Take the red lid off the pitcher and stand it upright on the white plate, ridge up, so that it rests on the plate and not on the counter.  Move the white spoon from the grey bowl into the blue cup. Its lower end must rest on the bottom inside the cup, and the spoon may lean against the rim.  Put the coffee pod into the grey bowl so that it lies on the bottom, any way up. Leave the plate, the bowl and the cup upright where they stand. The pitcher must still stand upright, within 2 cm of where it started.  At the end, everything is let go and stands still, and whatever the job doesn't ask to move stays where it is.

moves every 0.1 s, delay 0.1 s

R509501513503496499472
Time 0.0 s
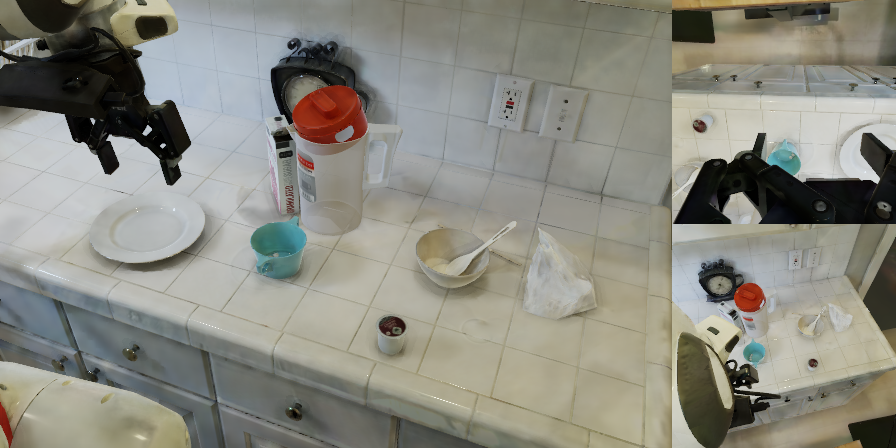C539 R442615410511599502408509538089e420558290

R517502525507491498472
R524503534509488498474
R529504538509486497485
R531504540509486497495
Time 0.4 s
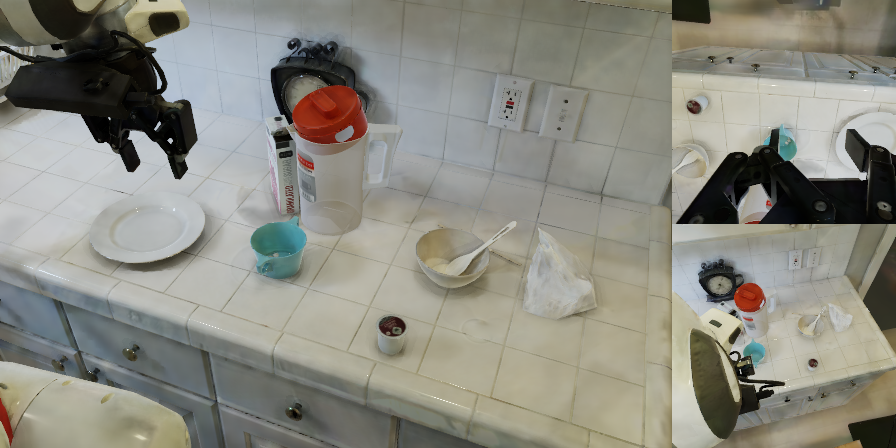C539 R446615417512599510406508532063e421557291

R530503540509485496500
R529503540510485496500
R528503541510485496500
R527503540510485496500
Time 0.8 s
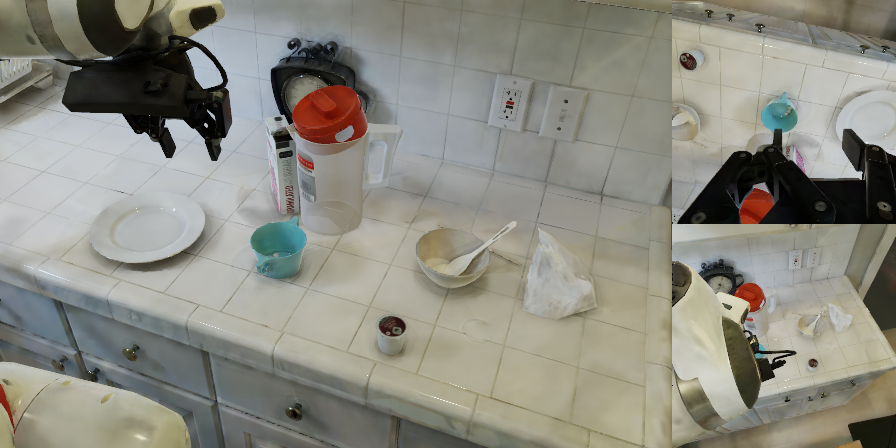C539 R455616429513597522402508520061e424554296

R527503540510484496500
R527503541510484496500
R527503540509485496500
R527503541510485496500
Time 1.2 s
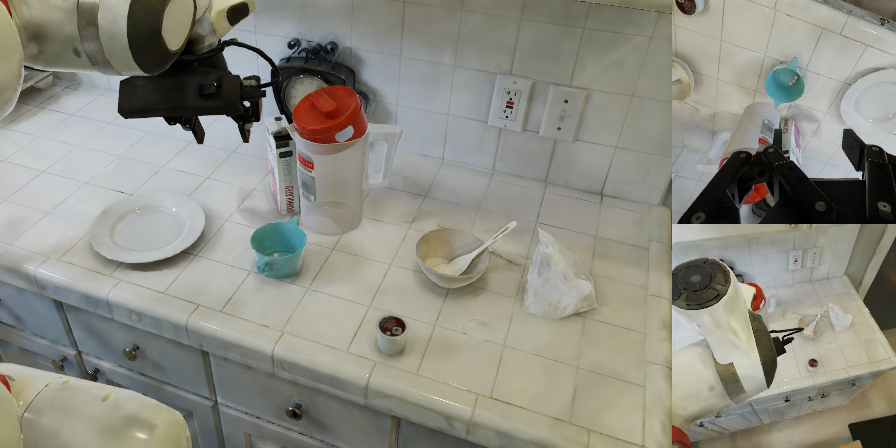C539 R463617440512593534401510507061e428552301

R527503543510484496500
R526502542510484496500
R526502543510484497500
R525500545510485498500
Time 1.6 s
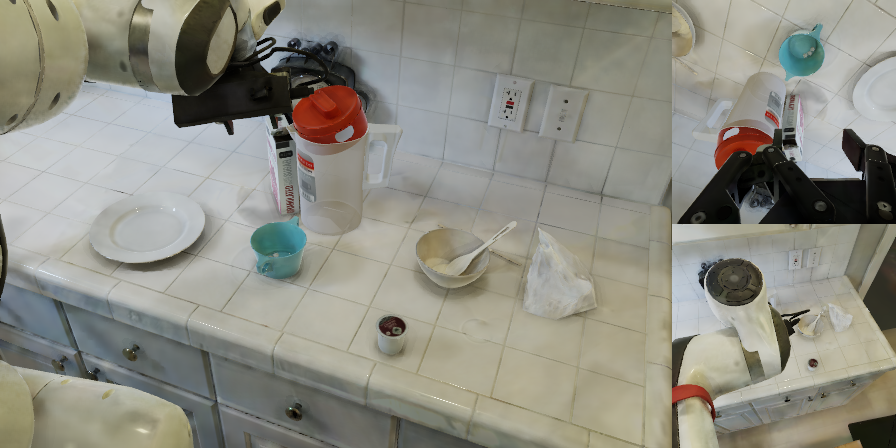C539 R472618451510589545401514494061e434549307

R525499546510485498500
R526498547510485497500
R527498549511485497500
R526498548511485497500
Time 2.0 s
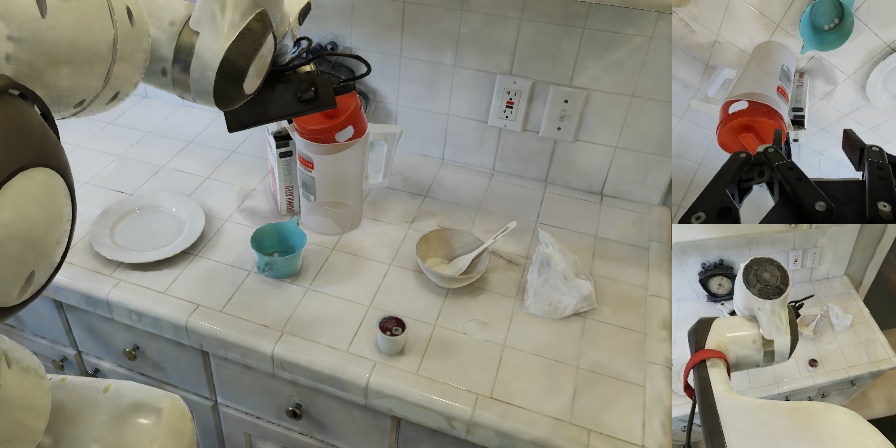C539 R479619462505583555403517482061e440547316

R527499548511485496500
R526500547511485496500
R524499544510487495500
R520498535508490496500
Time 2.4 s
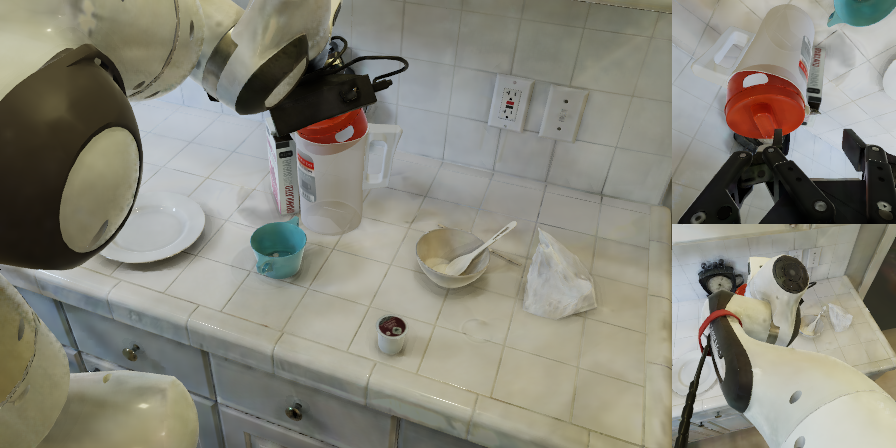C539 R487621473497577564407521470061e446546326

R517497531507491496500
R514497527507492496500
R512497525506493496500
R511498522505494497500
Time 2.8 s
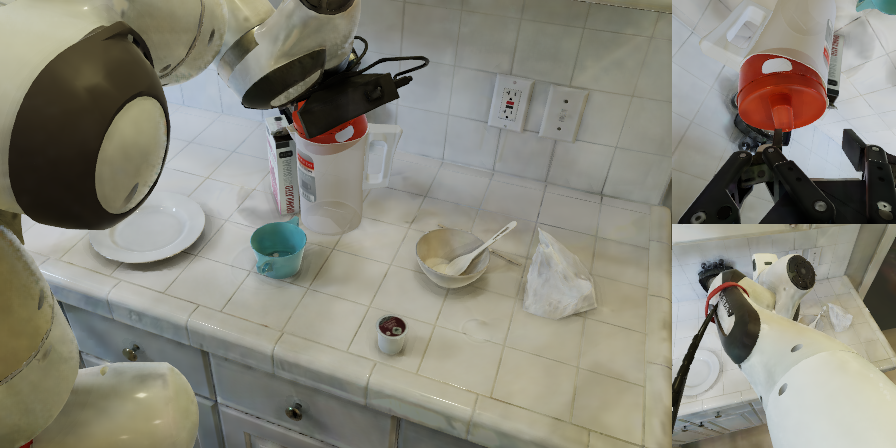C539 R491622480493573568410525464061e448547333

R509497519504494497500
R508497517504495498500
R507497516504494498500
R506497515503494499500
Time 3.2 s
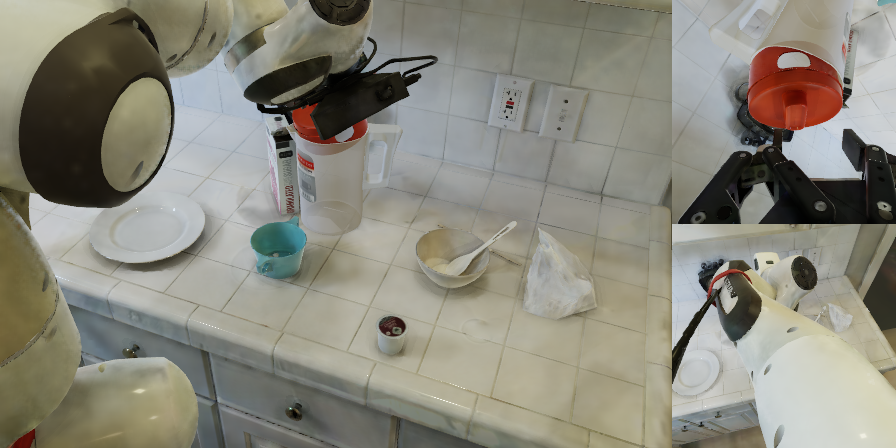C539 R494623484492570571413529461061e448547339

R505497514503494499500
R504496512502496499500
R502496510502497499500
R501495508
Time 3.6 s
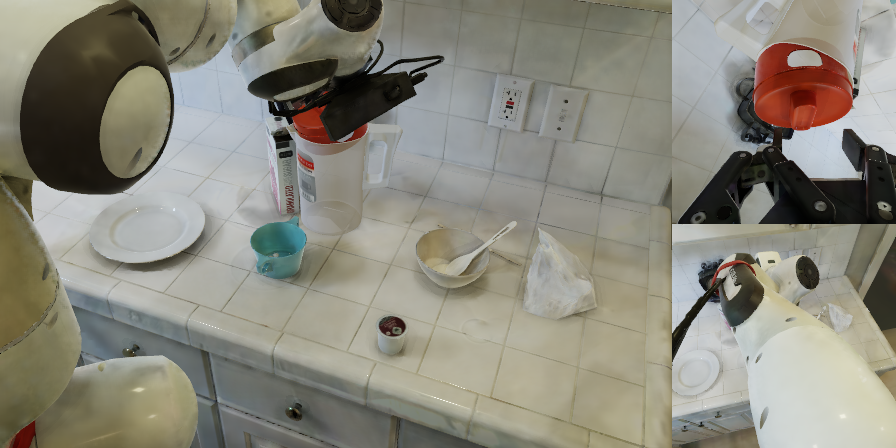C539 R495623486490568572414531459061e447547342

R500495506
R500495505
R500495505
R501496505
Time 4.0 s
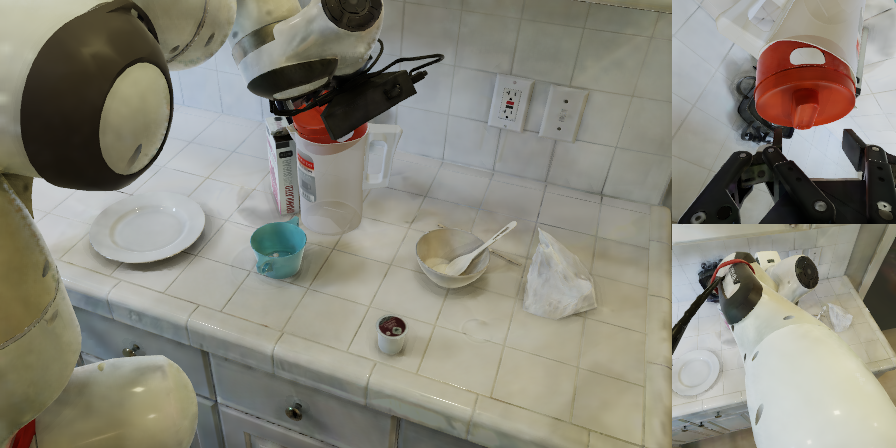C539 R495623487490568573415532459061e447547343

R501497503
R500499502
hold
hold
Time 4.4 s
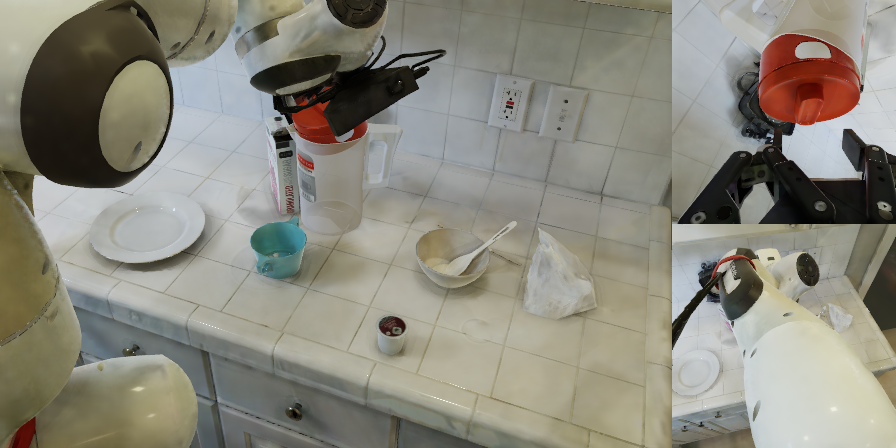C539 R495622488489567573415532458061e447547344

hold
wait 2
R500509505
R499518511
R500523514
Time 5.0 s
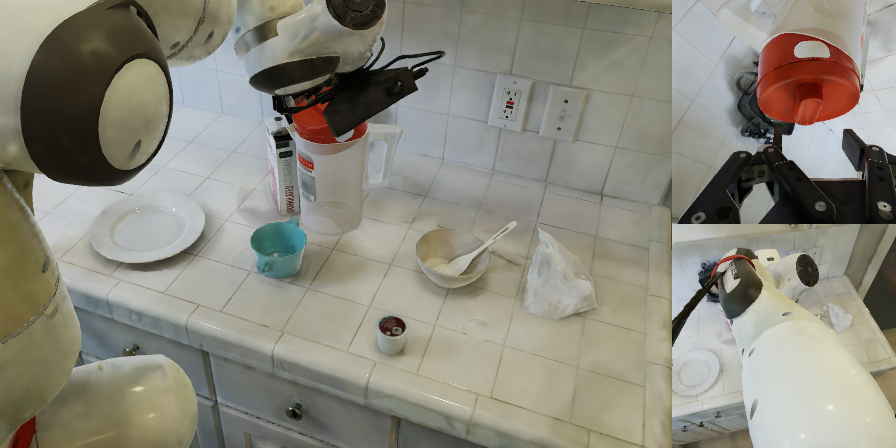C539 R495623489489567573415532458061e447548345

R501525515
R503521514
R503517512
R504513510
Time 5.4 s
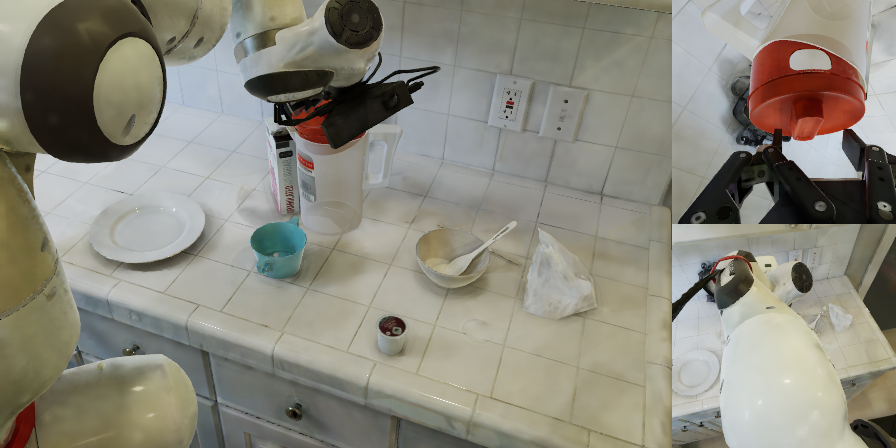C539 R494629492488567573415531458061e444549351

R504510508
R504507505500501500460
R504505503500501500460
R504503501500501500460
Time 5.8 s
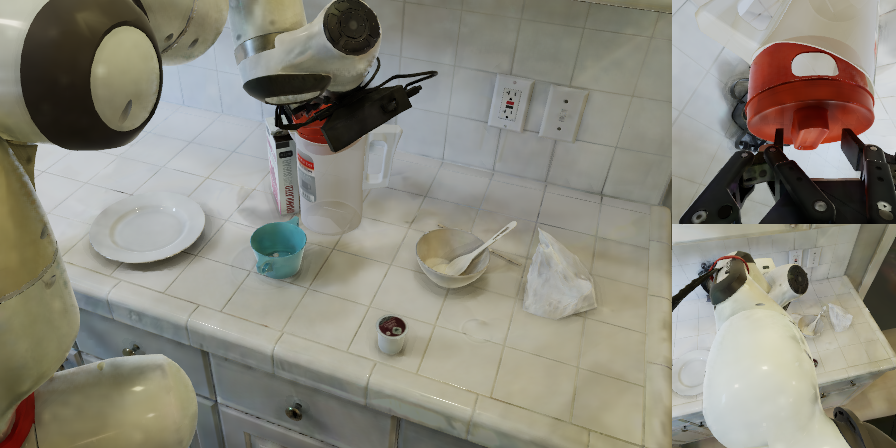C539 R494632495489567573415532458059e443550355

R504502500500501500460
R504501499499500500463
R503502499499500500473
R502497498499500500477
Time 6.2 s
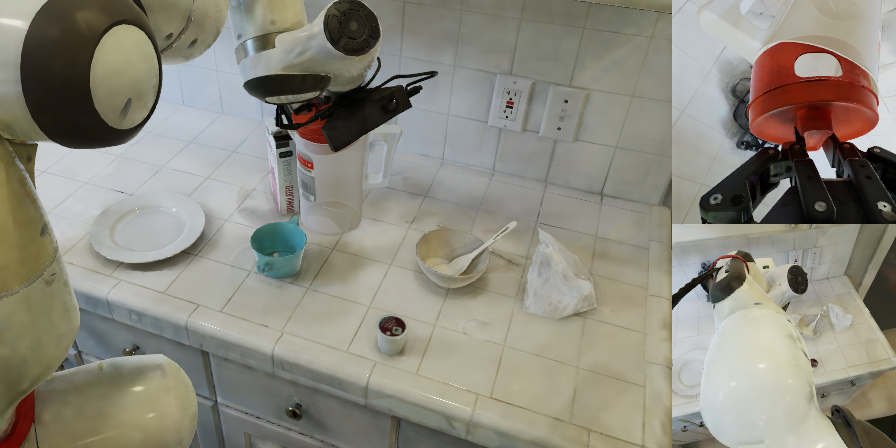C539 R495632495489567574415532458024e442550356

R501490497499500500477
R500480495499500500477
R498471494
R495458492
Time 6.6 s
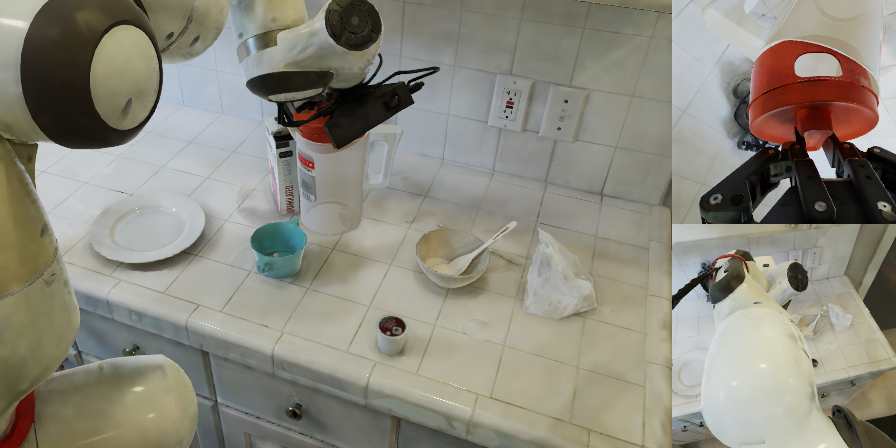C539 R495631495490568573415533458024e443550355

R492449489
R491458490
R490471491501501503490
R491485492
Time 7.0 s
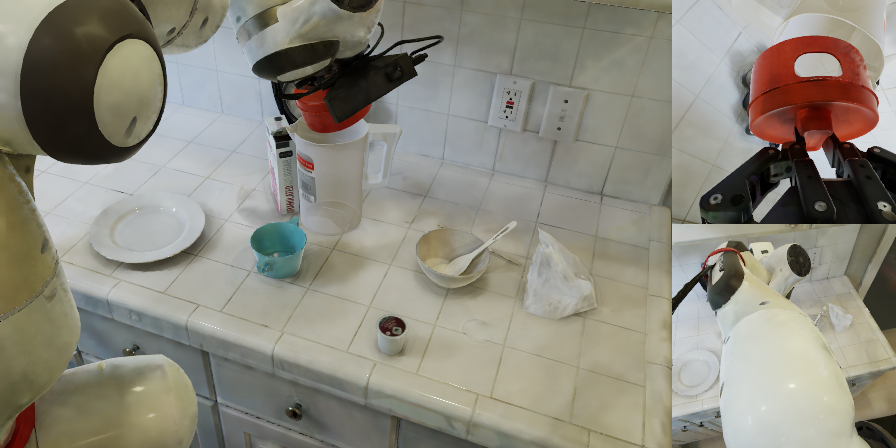C539 R496621495491568573416533458024e445549350

R492495493
R492499494
R492499494
R494498494
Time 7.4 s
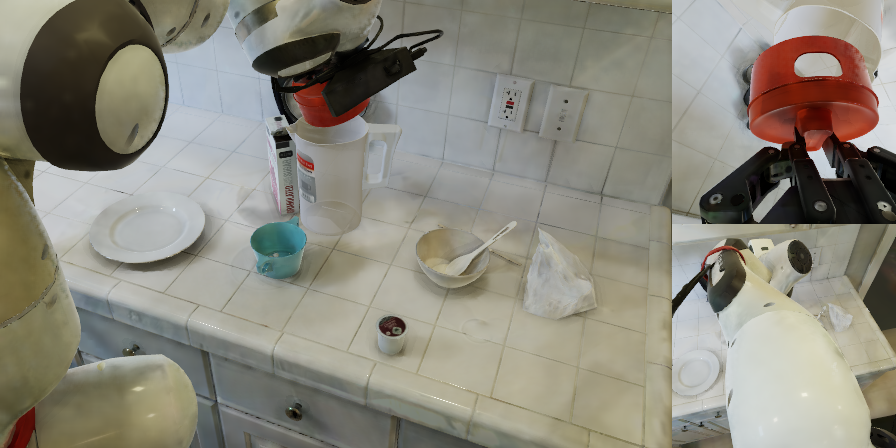C539 R495618494490568573415532458024e445548348

R496496495
R499496496
R501498498
R502500499
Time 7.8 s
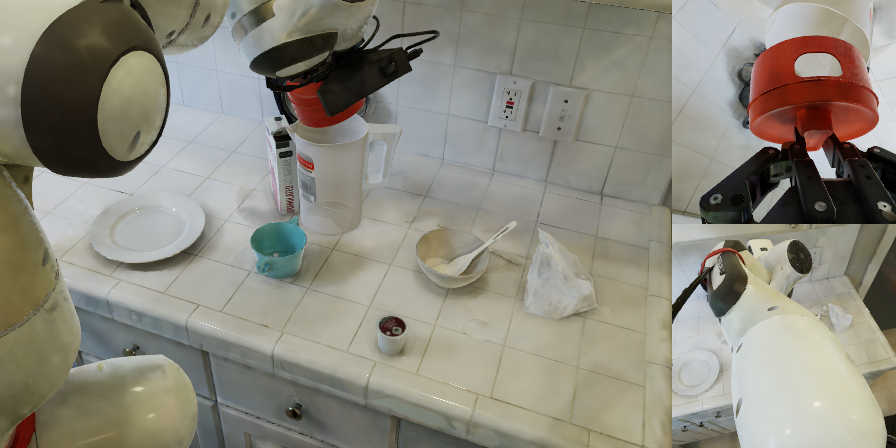C539 R493617493489568573415531458024e446548346

R502501501
R502502502
R501501502
R502501502
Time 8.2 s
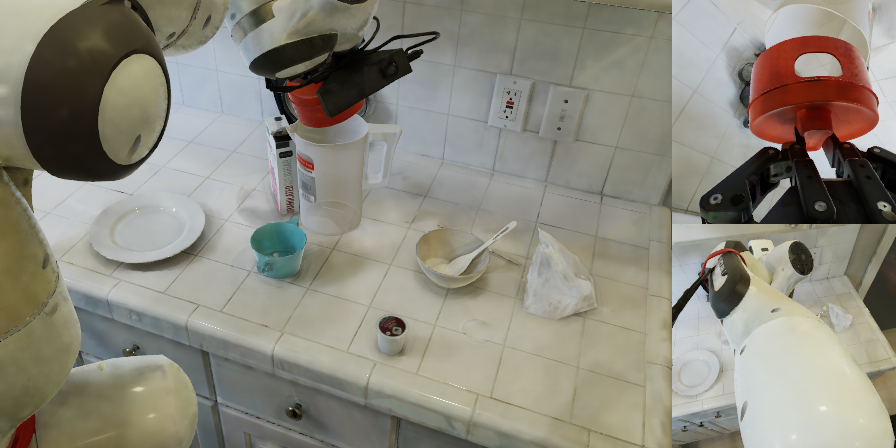C539 R493617492489567573414531459024e446548345

R502501502
R502501502
R502501502
R502501502
R502501502
R502501502
R501501502
R501500502
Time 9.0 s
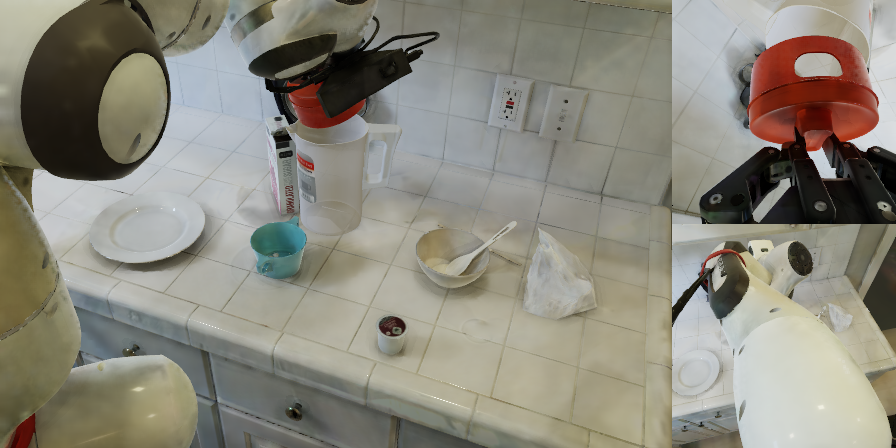C539 R493617492489568573414531459024e446548345

R501499502
R501498501
R501498501
hold
hold
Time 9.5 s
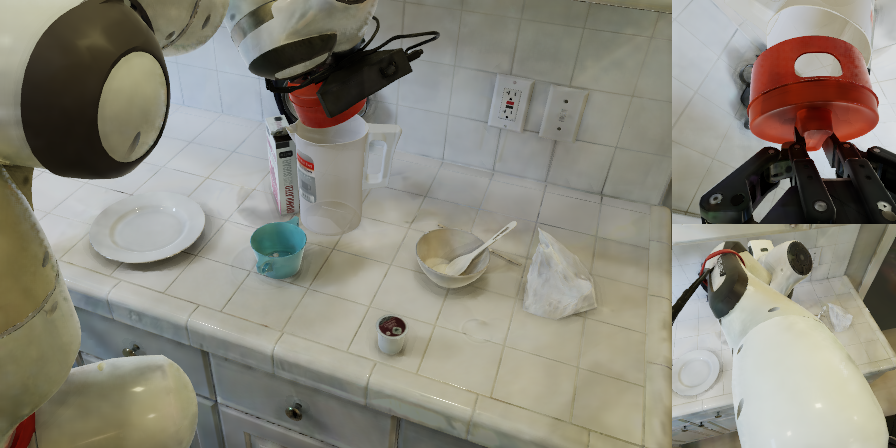C539 R494617493490568573414531459024e446548346

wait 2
R485499497500498501490
R470498493499496502490
R456497490499494503490
R459496488499495504490
R455500484499495505490
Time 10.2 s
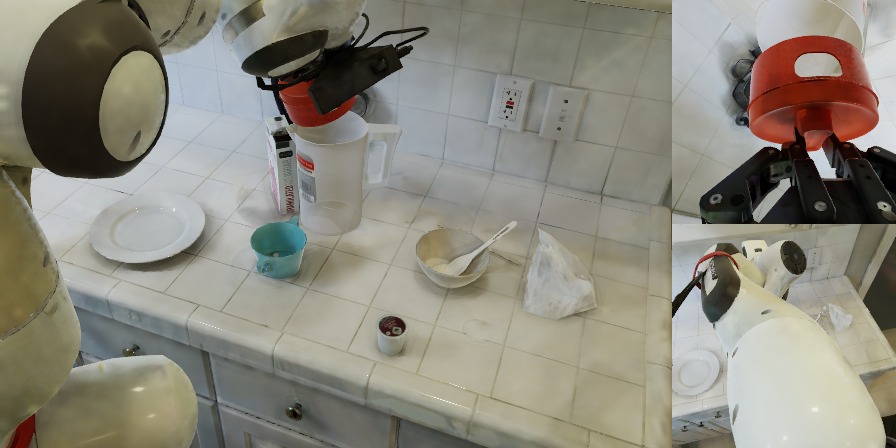C539 R488617493488568572416531456024e446548345

R453504482499496505490
R448508480498495505490
R456507482499496505490
R456510483499496505490
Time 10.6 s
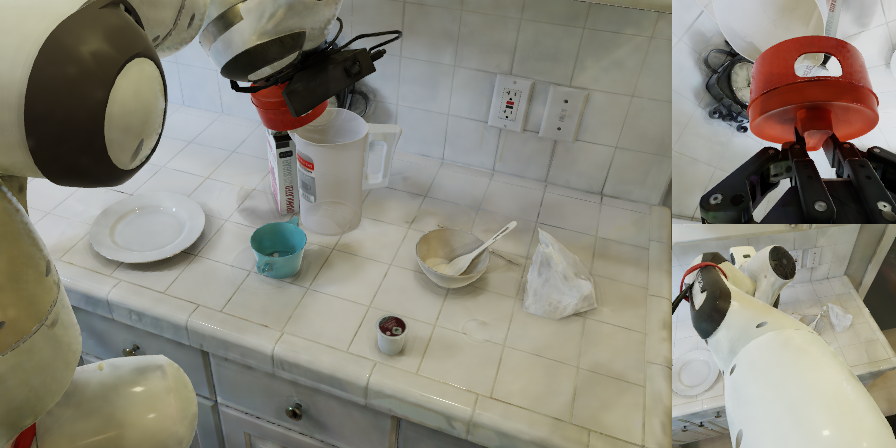C539 R476619492482569570417528451024e446547342

R455513484499496505490
R451517484499496505490
R458513486500497504490
R458515487500497505490
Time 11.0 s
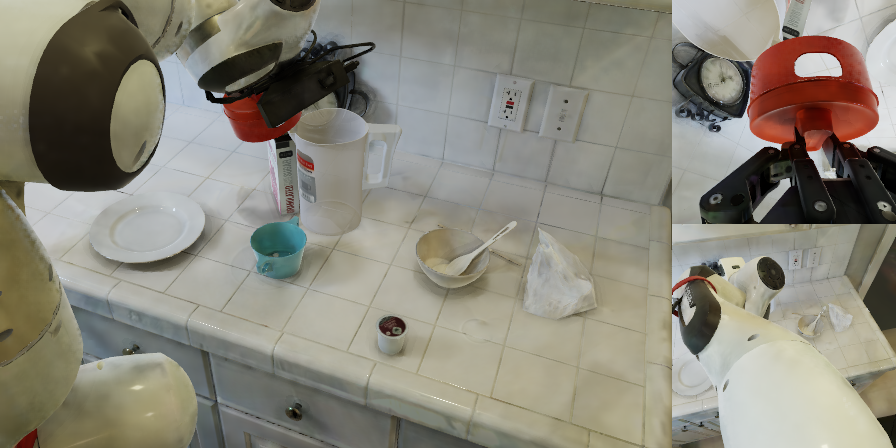C539 R467622490477570568419525447024e446547340

R458518486499496505490
R455521486499495506490
R463517487500496504490
R464520488500496504490
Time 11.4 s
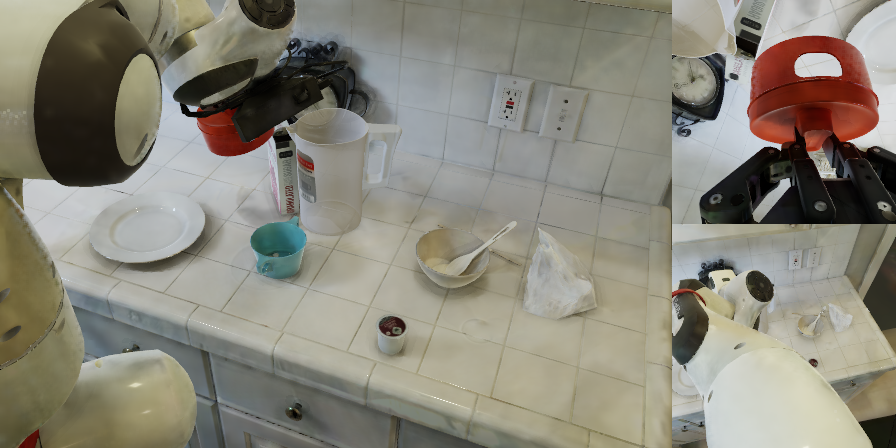C539 R455628488473571565420520444024e445547340

R463523489500496503490
R460528490500495503490
R467524491500496502490
R468527492499496502490
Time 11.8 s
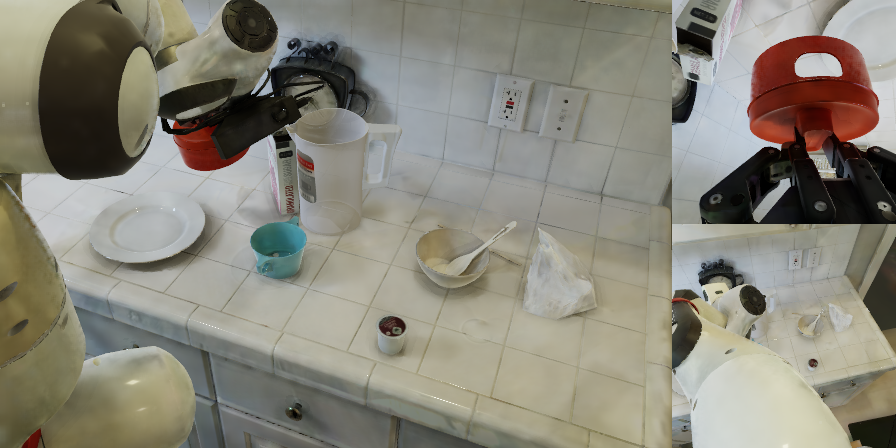C539 R444635486466570563422516440024e444547341

R467529493499496502490
R464532493499495503490
R470527493499496502490
R469529493498495502490
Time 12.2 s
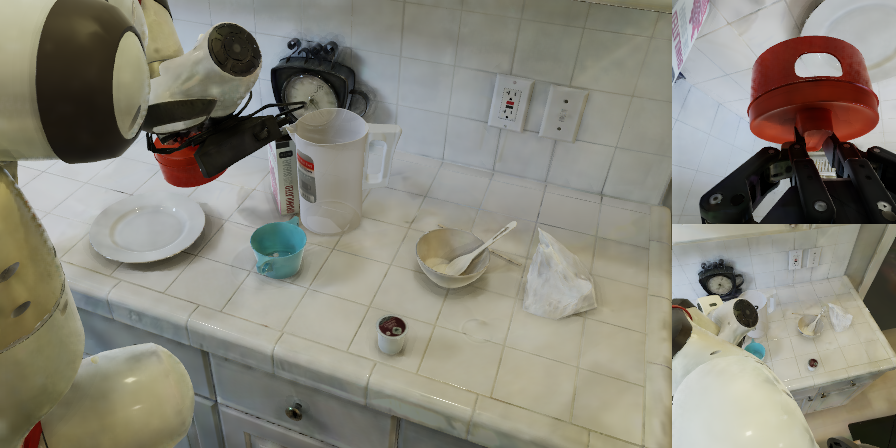C539 R435643486462570561424514437024e441547345

R467530493498495503490
R463533492498494504490
R468527493499495503490
R469528493499494503490
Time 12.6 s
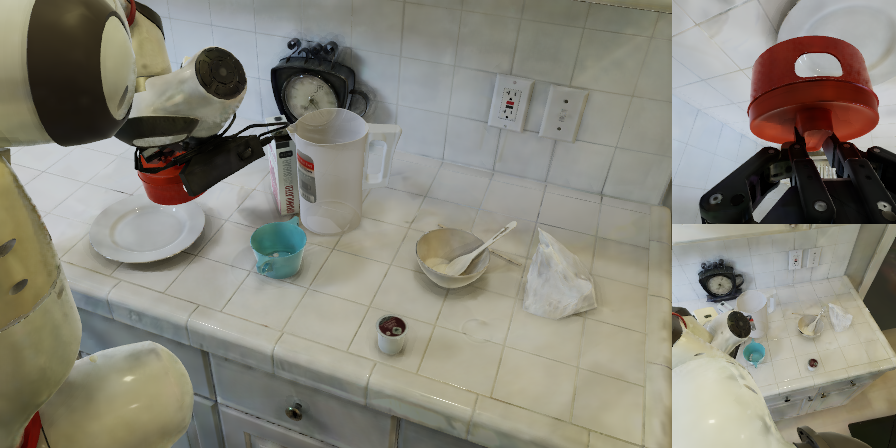C539 R427652485459570558426511434024e437548350

R467529494499494504490
R465530495498493505490
R473522497499495504490
R478522499499495503490
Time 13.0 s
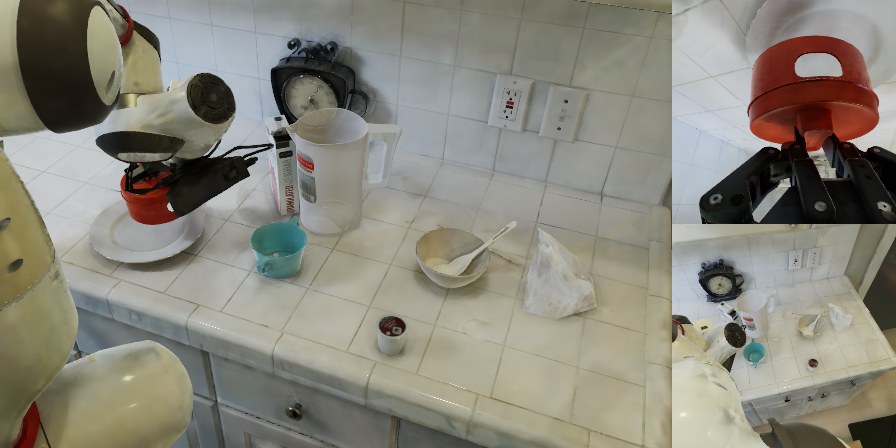C539 R419661483454570554429507430024e433550355

R482520500500496503490
R483520500500496503490
R487515500500497502490
R490513500500498502490
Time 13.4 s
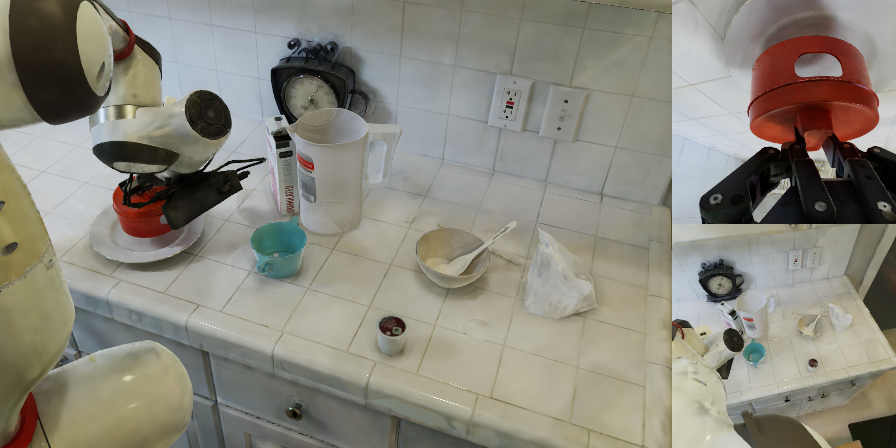C539 R415667482451570552431505428024e430551359

R493510500
R494509500
R495509500
R495506500
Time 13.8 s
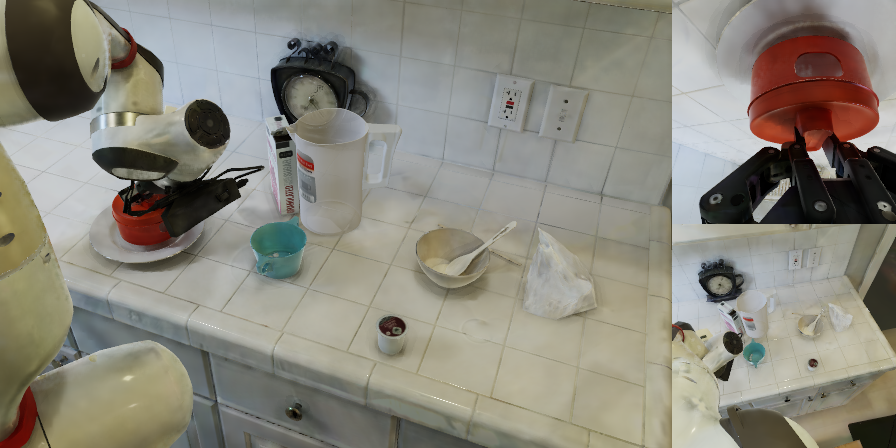C539 R413672482451571551431505427024e428553363

R495505500
R495505500501498502490
R495506500501498502490
R496505500
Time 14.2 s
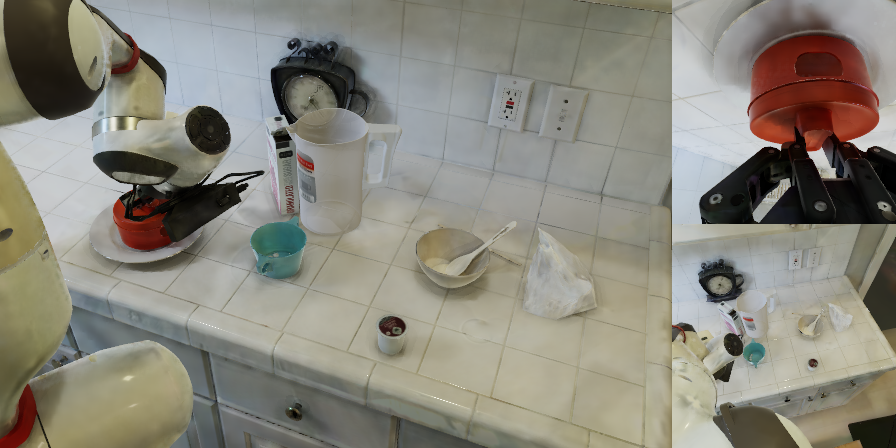C539 R413675483451571551432505427024e427554364

R496503500
R497503499
R497503498
R497503498
